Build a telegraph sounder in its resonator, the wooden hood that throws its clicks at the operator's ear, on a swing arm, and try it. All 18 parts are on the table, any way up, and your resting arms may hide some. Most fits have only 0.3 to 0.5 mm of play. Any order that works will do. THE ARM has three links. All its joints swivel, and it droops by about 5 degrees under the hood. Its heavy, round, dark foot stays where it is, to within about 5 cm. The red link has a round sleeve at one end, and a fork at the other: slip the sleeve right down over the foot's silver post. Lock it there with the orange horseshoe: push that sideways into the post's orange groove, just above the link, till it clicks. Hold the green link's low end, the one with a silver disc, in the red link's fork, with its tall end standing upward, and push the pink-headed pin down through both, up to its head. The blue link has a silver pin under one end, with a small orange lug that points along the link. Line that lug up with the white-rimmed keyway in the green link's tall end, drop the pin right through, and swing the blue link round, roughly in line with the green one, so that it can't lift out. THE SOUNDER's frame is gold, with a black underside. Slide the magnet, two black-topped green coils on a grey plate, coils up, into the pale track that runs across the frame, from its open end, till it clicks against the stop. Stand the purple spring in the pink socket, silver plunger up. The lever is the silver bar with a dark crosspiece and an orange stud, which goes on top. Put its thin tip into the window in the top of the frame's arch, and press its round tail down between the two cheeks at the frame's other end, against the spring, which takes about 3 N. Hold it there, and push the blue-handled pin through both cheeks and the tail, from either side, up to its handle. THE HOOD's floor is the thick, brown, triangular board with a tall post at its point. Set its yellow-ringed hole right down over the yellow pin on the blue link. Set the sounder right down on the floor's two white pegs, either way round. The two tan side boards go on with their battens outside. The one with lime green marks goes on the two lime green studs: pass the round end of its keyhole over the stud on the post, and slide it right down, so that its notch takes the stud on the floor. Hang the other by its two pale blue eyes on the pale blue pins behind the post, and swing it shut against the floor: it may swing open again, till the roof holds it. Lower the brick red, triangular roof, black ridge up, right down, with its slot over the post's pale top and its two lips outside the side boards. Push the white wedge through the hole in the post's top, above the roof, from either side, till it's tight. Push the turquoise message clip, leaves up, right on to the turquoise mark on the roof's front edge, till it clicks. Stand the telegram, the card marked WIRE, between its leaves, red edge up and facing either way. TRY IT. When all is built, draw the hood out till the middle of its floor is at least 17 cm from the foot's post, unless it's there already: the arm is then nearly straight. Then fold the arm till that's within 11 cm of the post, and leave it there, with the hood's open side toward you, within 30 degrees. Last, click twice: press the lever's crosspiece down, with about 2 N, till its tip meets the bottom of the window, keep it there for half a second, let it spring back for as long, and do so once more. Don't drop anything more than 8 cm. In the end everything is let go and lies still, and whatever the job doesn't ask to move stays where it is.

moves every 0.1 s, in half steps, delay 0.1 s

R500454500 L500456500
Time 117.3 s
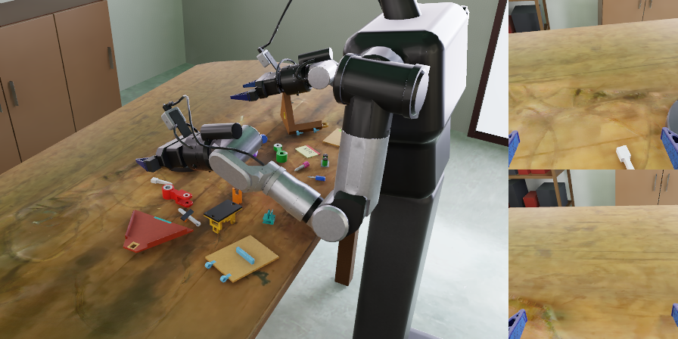C531 R485662640409526533535502594104e604658590 L434664544424528559561499579104e541659472

R500410500 L500412500
R512384495500500500500e482484561 L504384495e443486481
R528394490498502493500e485476577 L510390486500500500500e433478465
R544406478493502481500 L523406478489500488500
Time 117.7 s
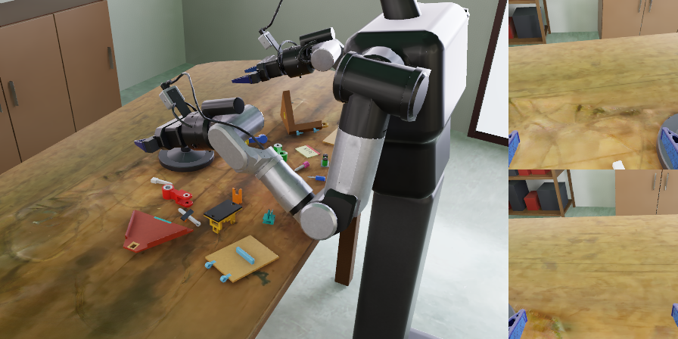C531 R489644639411531533536503593104e599654598 L435646543425530559561498579104e531656472

R555414470487502473500 L532416470482500476500
R560414474488504471500 L534414464480500475500
R559414476488504471500e442390631 L532412462482498476500e376414503
R558416473485504473500e511310689 L534416462483498474500e372380468
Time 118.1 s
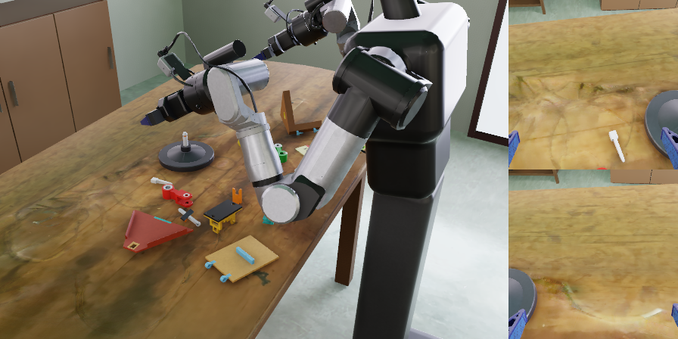C531 R501629632421555529539508592104e590637618 L443631535434553553560496580104e510641468

R562420481491506468500 L533418460480498475500
R568426481490508464500e533266608 L532422457478496475500
R565420486491508468500e523298551 L531426453476496474500e449300420
R560424480488508469500 L530424455476496474500e477318449
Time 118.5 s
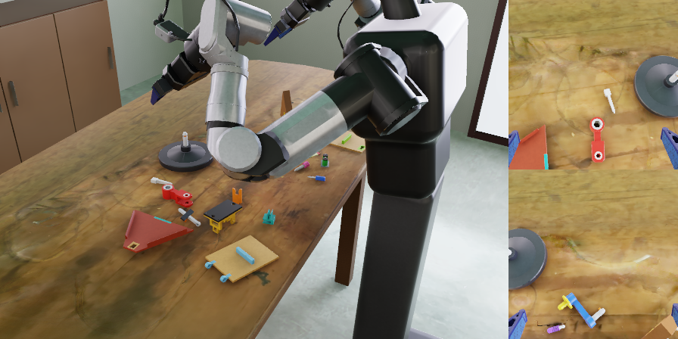C531 R515614626438575525544506590104e593597642 L452615527447573543559495581104e492608456

R559424478486508469500 L530424457478496475500
R561424476486508469500e521356479 L531424459481496473500
R561422478488510469500e529360467 L533422460481494473500e528354492
R559424478488510469500 L532422457479494473500e542356498
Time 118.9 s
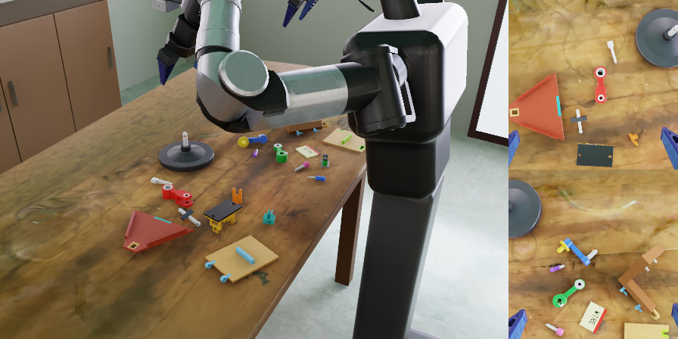C531 R528599621460590519550504587104e597568640 L460600519463588529557496582104e492577451

R561424476487510467500 L532422457479494473500
R534452489493508481500 L516450474488494484500
R514478502498506493500e510470482 L504474487497496495500e516468503
R503494503 L499494496
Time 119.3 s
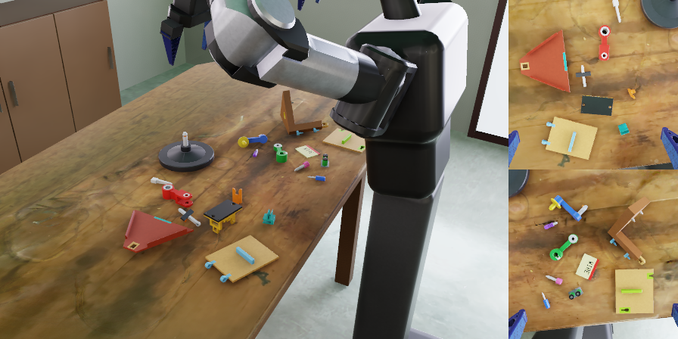C531 R536589617474595515554502584104e600552633 L464591514474594520554497584104e498559452

hold
hold
hold
L496528505501500504493
L495558511504500507493
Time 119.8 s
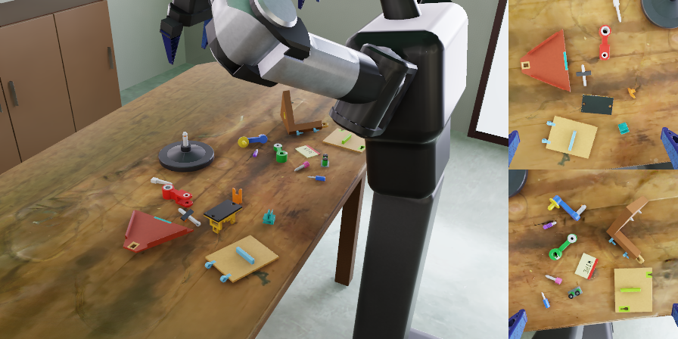C531 R536589618474595515554501584104e600551633 L464592514472594521554497584101e498559450

L497570510502500507500
L497570510502502507493
L497572512504502507493
L495572509502500507500
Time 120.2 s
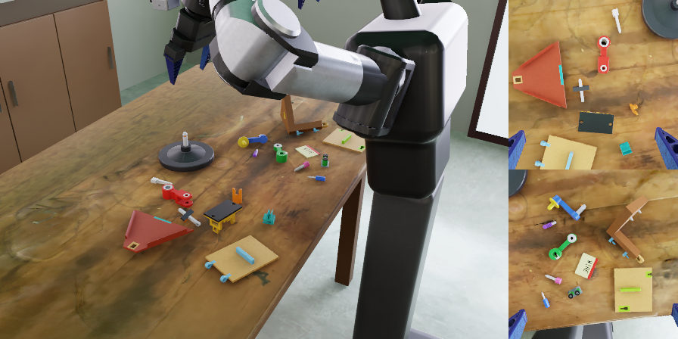C531 R536589618474595515554501584104e600551633 L462606517467591525555497584092e500563444

L497572510502502507492
L499572510505502506492
L499570510503500505495
L497572510502500507492
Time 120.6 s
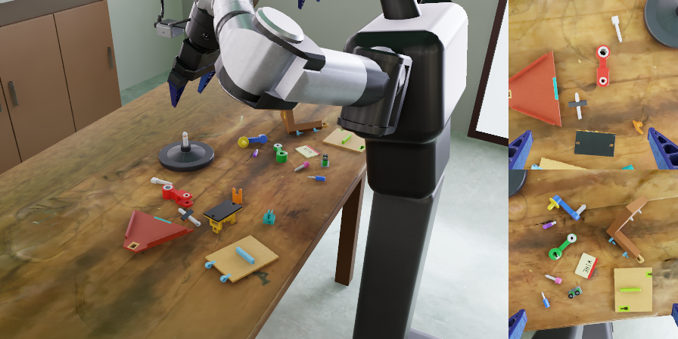C531 R536589618474595515554501584104e600551633 L461620520462588528555497583084e501566440

L498572512504502507493
L499572510503502505500
L499572510503502505492
L500572513505502506492
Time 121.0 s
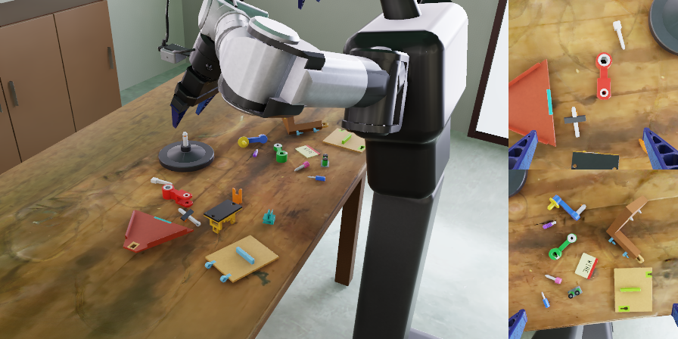C531 R536589618474595515554501584104e600551633 L459634523457585531556498583075e500570439

L503572511503502505495
L501572511503502505492
L500574513505502506493
L503574511503500505500
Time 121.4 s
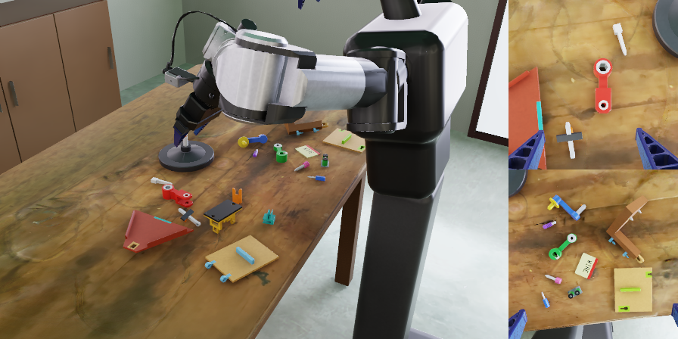C531 R536589618474595515554501584104e600551633 L458649525452581534557498582065e498574440

L503574511503500505492
L502572513505502506492
L503572511503502505495
L503572511503502505492
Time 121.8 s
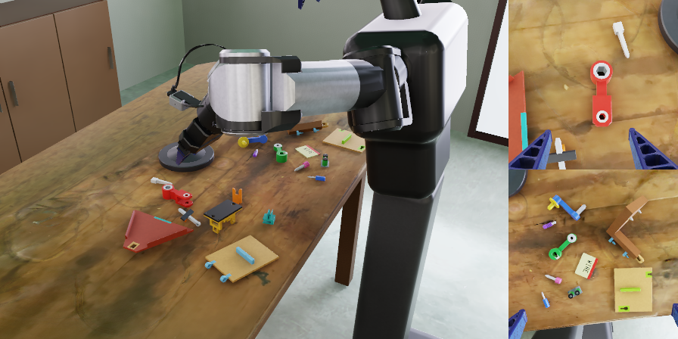C531 R536589618474595515554501584104e600551633 L457663528448577537557499582057e494583442

L498572512505500506493e488564511
L500568508503500505500e491564510
L501544504
L499534504501500502492
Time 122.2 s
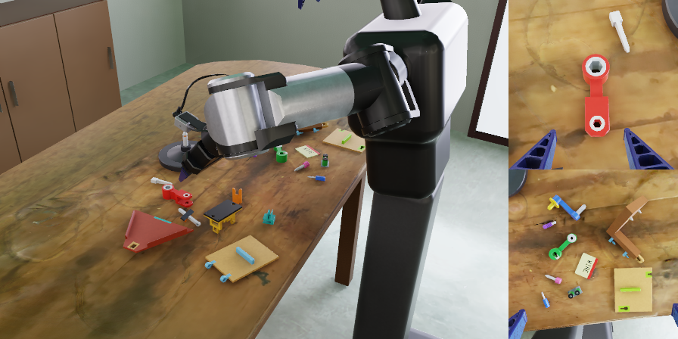C531 R536589618474595515554501584104e600551633 L457675530446574539558499581051e492593445

L496534507503500505492
L501536504501500502495
L499528502
L499522504
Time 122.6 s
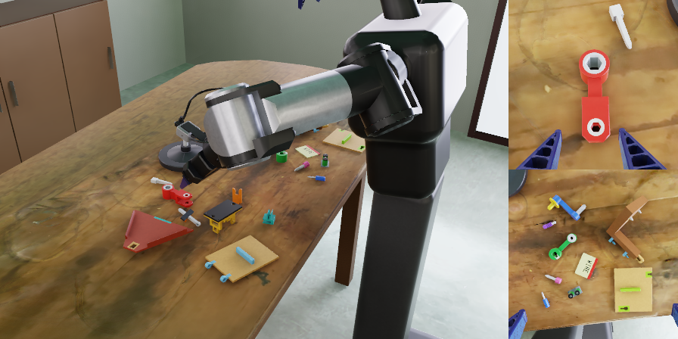C531 R536589618474595515554501584104e600551633 L456681531444572540558500581043e492598446

L499518504502500501500
L501516504
L501518502
L501516504501500502500
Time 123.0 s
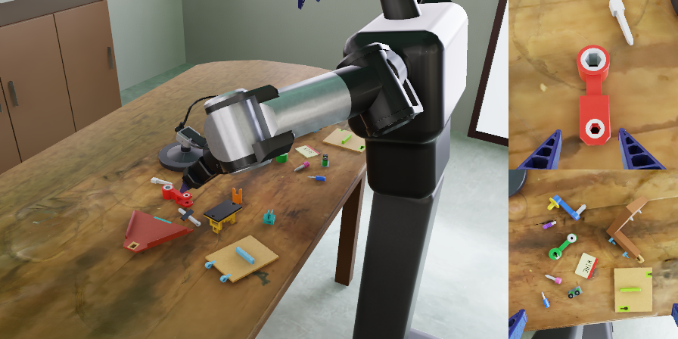C531 R536589618474595515554501584104e600551633 L456684532443572541558500581043e492600447

L499514502
L501510498
hold
hold
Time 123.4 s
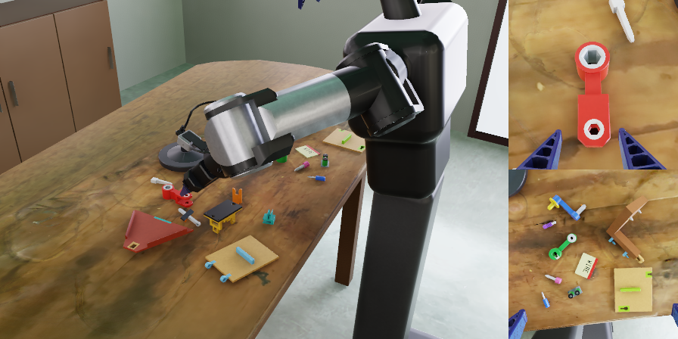C531 R536589618474595515554501584104e600551633 L456686532443571541558500581043e492603448

hold
L491514510
L485524516
L486522512
L487518509
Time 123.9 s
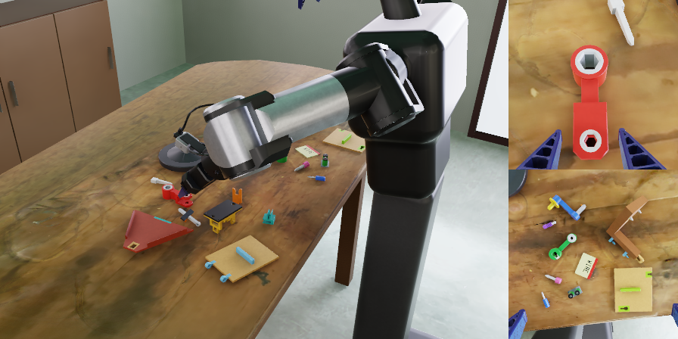C531 R536589618474595515554501584104e600551633 L454689535443571541558500581043e491605450

L489516509
L491514508
L492512506
L492510506
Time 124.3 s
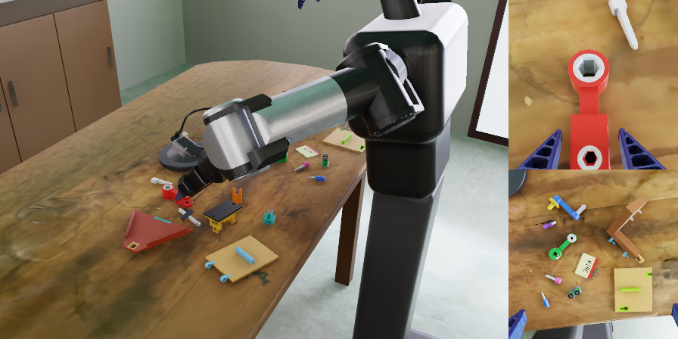C531 R536589618474595515554501584104e600551633 L452692536443571541558500581043e491607452

L492510506
L492510506
L494508505
L497504503
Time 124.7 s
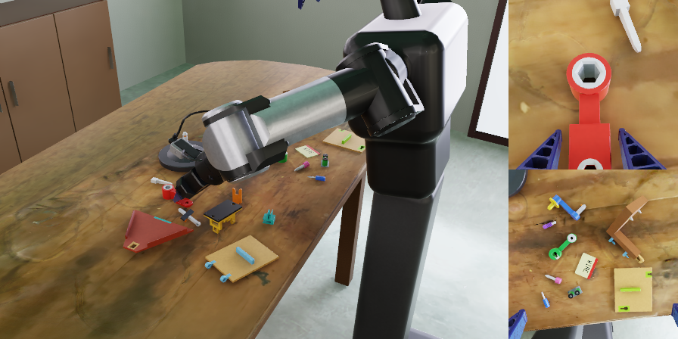C531 R536589618474595515554501584104e600551633 L450694537443571541558500582043e491608453

hold
L500500500500500500460
L500500500500500500460
L500500500500500500473
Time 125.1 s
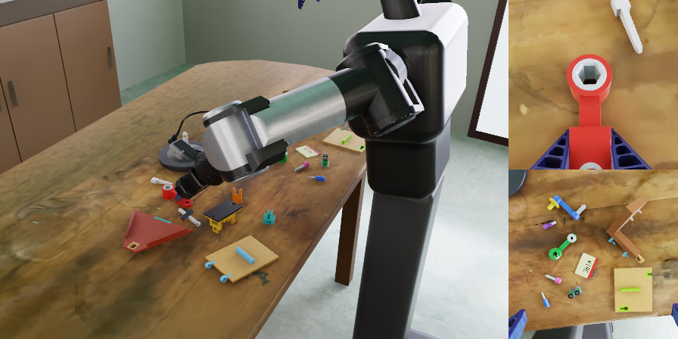C531 R536589618474595515554501584104e600551633 L450694537443571541558500582026e491608453

L500500500500500500475
L500500500500500500475
L500500500500500500475
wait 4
L500478500
L500458500
L499444531501504502490
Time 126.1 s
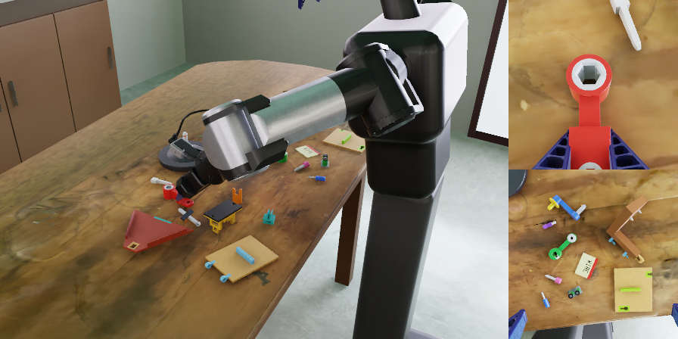C531 R536589618474595515554501584104e600551633 L451691537443572541558500582026e490606454

L503444559502506501490
L505452575502508501490
L502460571501510502490
L502468563501508502490
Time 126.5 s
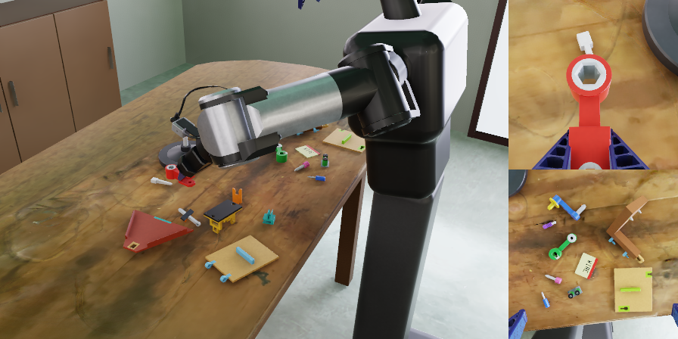C531 R536589618474595515554501584104e600551633 L452682549446572544563499578026e487603460

L500468563501508502490
L503468568500508500490
L500468563502508501490e495506538
L500466563501508502490e497508537
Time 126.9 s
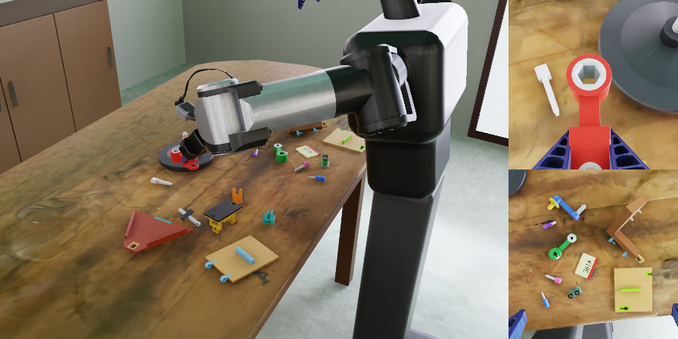C531 R536589618474595515554501584104e600551633 L453677562449571548568500574026e485603469

L502470563500506500490
L504468564502508501490
L498468556503508503490
L500474548501506502490
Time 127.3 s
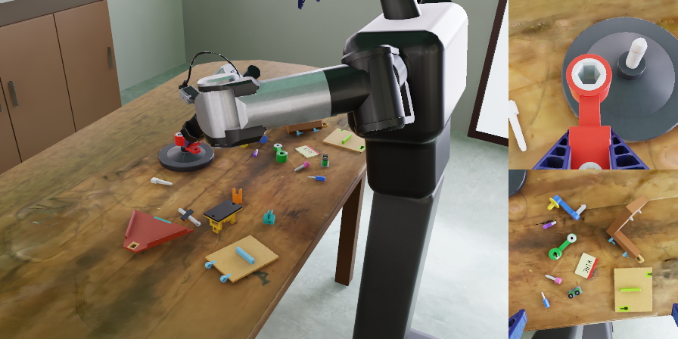C531 R536589618474595515554501584104e600551633 L454672574451571550572500570026e485603477

L502476542502504501490
L500480534502504501490
L498484529
L499486523
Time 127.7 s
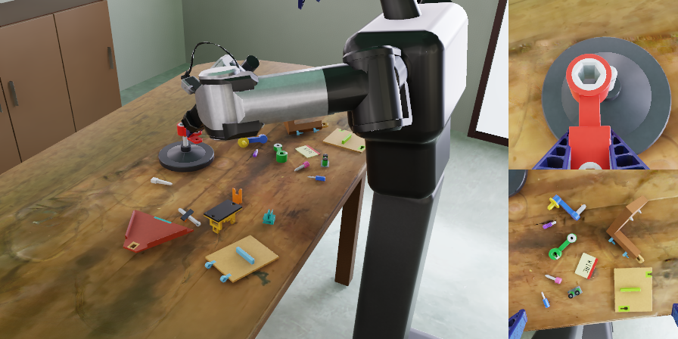C531 R536589618474595515554501584104e600551633 L455669581453571552574499568026e485602482

L499494516500502500490
L498500514
L500502515
L500502515501502502490
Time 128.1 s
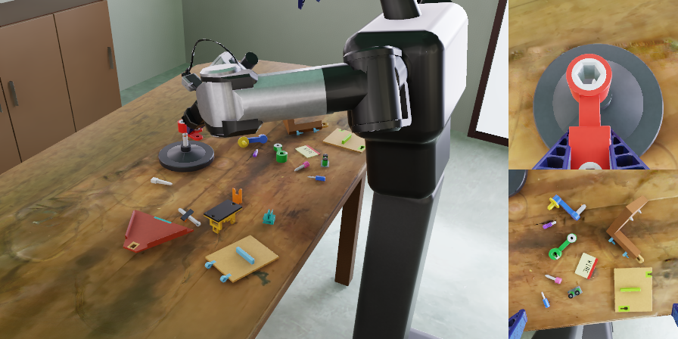C531 R536589618474595515554501584104e600551633 L455669584453572552574499567026e485603485

L500502515e504514507
L499504510
L498502506
L497496503
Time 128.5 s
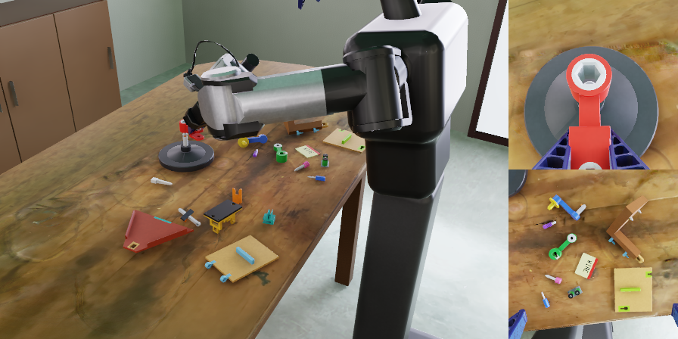C531 R536589618474595515554501584104e600551633 L455671586453571553575500567026e485604486

L499494502
L499494502
L499496502
L498496501
L498496501
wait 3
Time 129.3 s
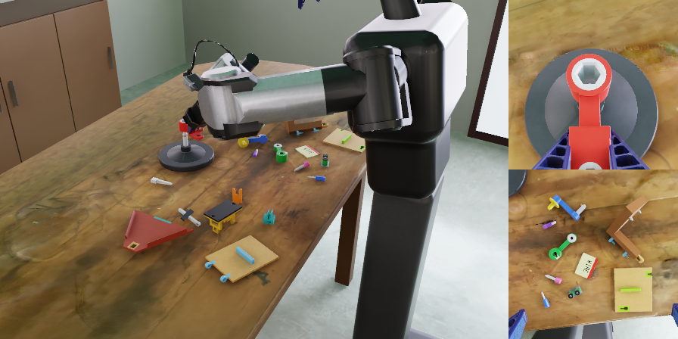C531 R536589618474595515554501584104e600551633 L455670586453571553575500566026e486605486

hold
L498506499
L498514501
L499520502
L504524501
L502522499
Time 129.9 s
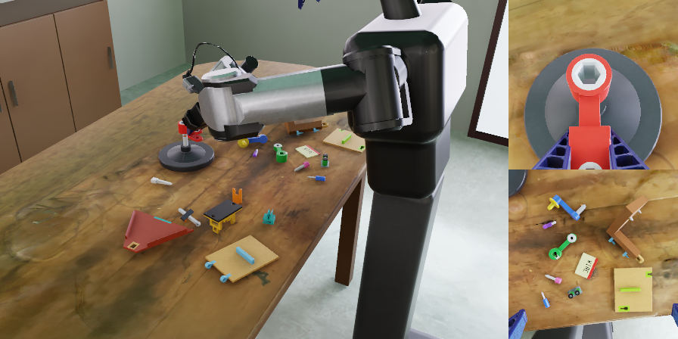C531 R536589618474595515554501584104e600551633 L455672586453570553575500567026e486606487

L504522499
L502522499
L500500500
L500500500
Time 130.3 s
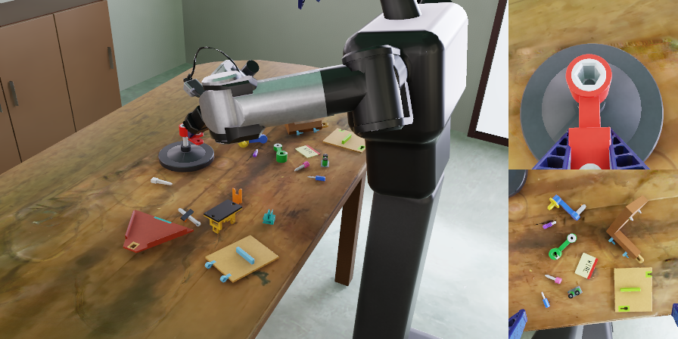C531 R536589618474595515554501584104e600551633 L455674586453571553575500567026e486607487

hold
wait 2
L502506501
L502510501
L502514501
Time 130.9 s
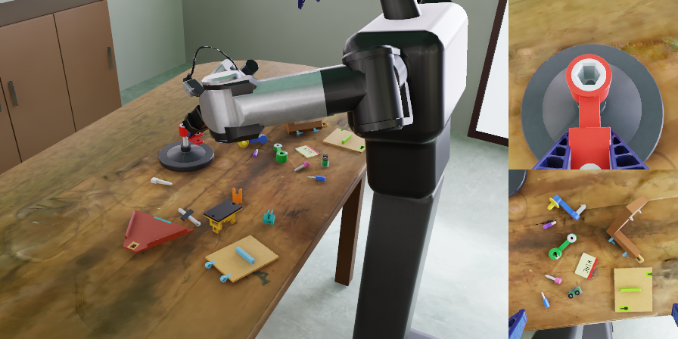C531 R536589618474595515554501584104e600551633 L455674586453571553575500567026e486607487

L501514498
L501514498
L500514500
L500514500
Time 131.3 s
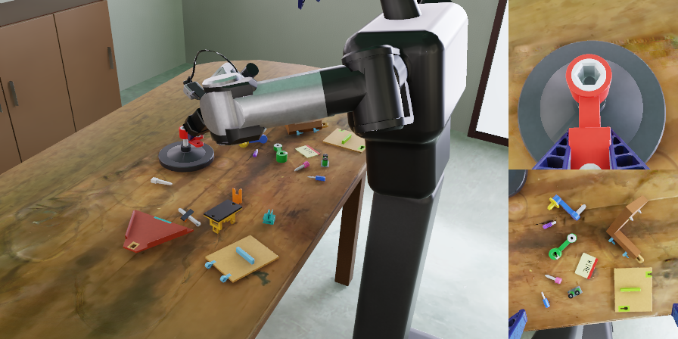C531 R536589618474595515554501584104e600551633 L455677586453571553575500566026e486608487

L501514498
L501514498
L501514498
L500514500
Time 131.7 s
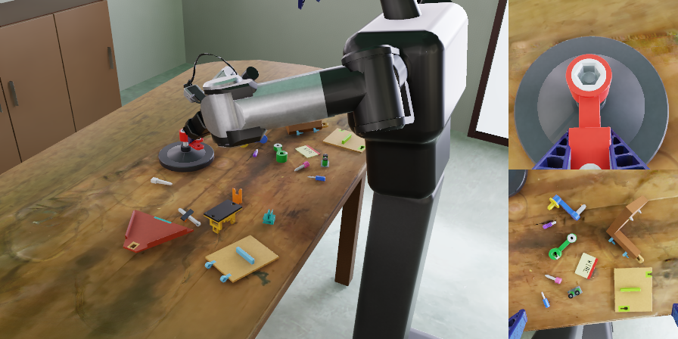C531 R536589618474595515554501584104e600551633 L455679586453570553575500566026e487609487

L500514500
L501514498
L501514498
L501514498
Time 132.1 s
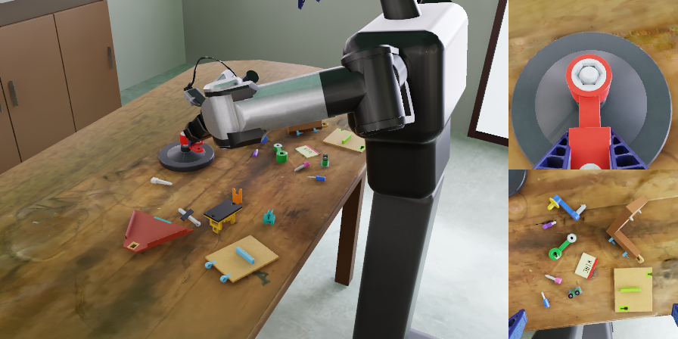C531 R536589618474595515554501584104e600551633 L455681586453570553575500566026e487611488

L501514498
L500514500
L500516500
L501510498
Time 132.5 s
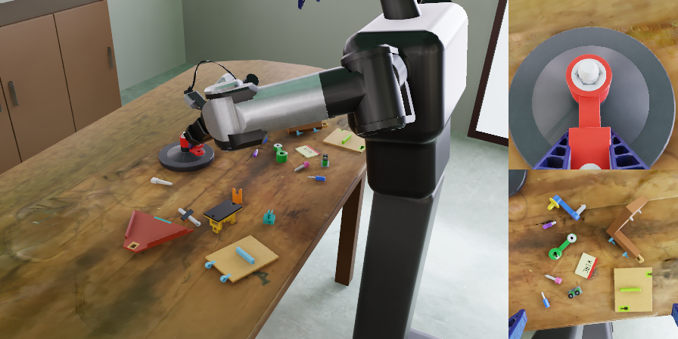C531 R536589618474595515554501584104e600551633 L455683586453571553575500567026e488612488

L500500500
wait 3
L500502500500500500514
L500502500500500500512
L500502500500500500510
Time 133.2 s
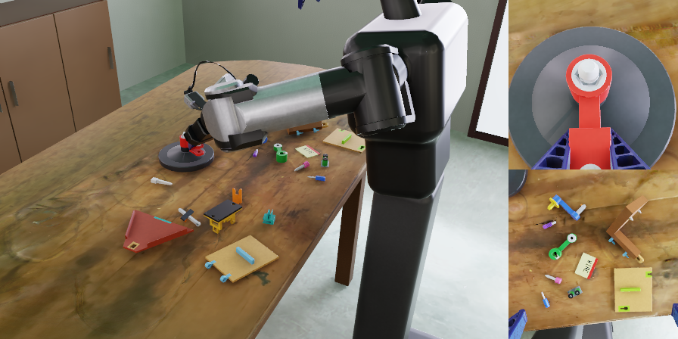C531 R536589618474595515554501584104e600551633 L455683586453571553574500567036e488612488

hold
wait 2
R491522483499486498495 L510488488
R479544465499474496495 L519474478
R481544465499476496500 L516472480
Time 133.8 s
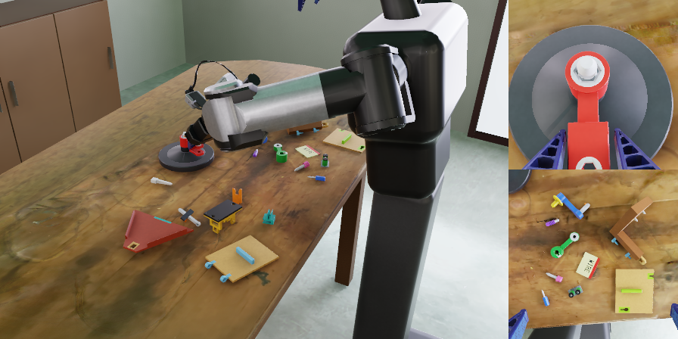C531 R533593614474596512546501589100e598552633 L457681584453571553575500567037e487610486

R481544465497476495495e472520508 L503458482
R478550460497472495495e466524511 L490442478
R481544465497476497500 L485444481
R482538470497480497495 L469470476
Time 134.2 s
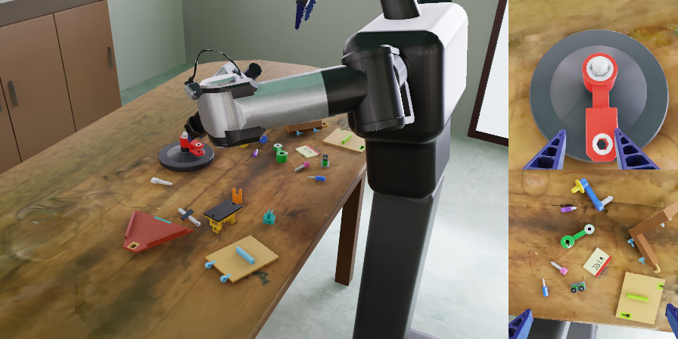C531 R530602607475597506529502596095e593556634 L456671580453571553575500567037e485605480

R481540467499478498495 L447488468
R481544465499476498500 L430492461
R487530480499484498500 L455494476e501502477
R487530480499484498495 L457498475e502506480
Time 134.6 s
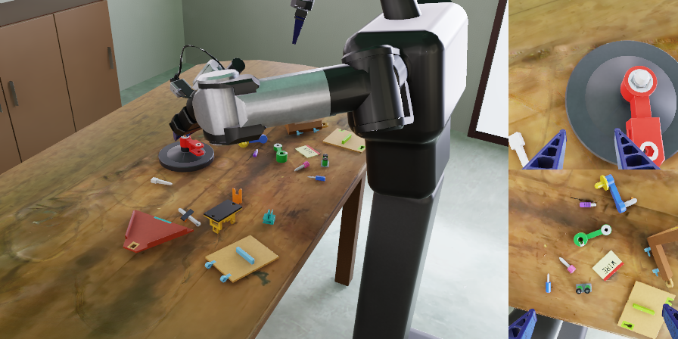C531 R526609601476597501515503599090e589558634 L446669574453570553575500566037e485602475

R482538470498480499495 L448500470
R481546465497476497500 L431500459
R490530478499484498500 L454498474
R489528480498486499495 L456500472
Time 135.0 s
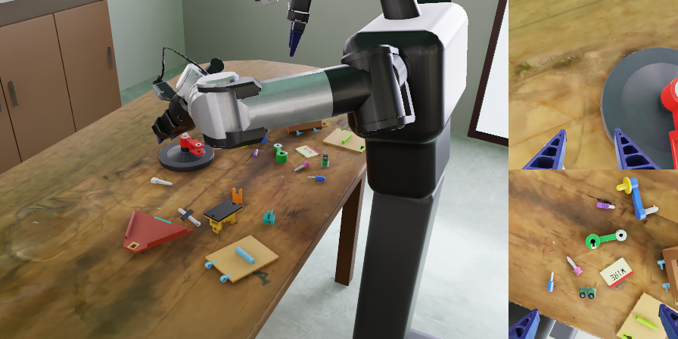C531 R523616595477597496501504600086e584560634 L436669569453570553575500567037e485601471

R482536470498480499495 L446502469
R481546465496476499500 L429500458
R490530478496484499500 L454498472
R490530478498486499500 L454498472
